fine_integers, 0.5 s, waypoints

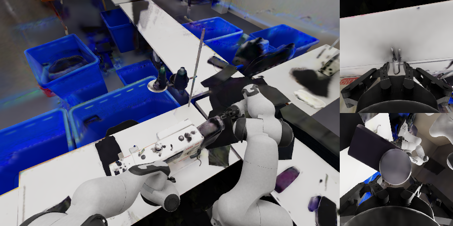R 463 -528 213, -1 100 1, -50 -1 87, 85. L 317 -38 20, 44 -5 -90, 12 99 0, 44. Camera 149 0 1004, 52 -27 -81, -46 -89 0
46284,-52843,21320,-5198,19214,19364,8497,31717,-3848,2015,1554,26802,-333,4383

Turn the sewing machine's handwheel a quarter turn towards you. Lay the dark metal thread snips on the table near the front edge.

45402,-52811,20780,-5110,19192,19345,8492,31337,-3391,3303,1514,26794,-333,212
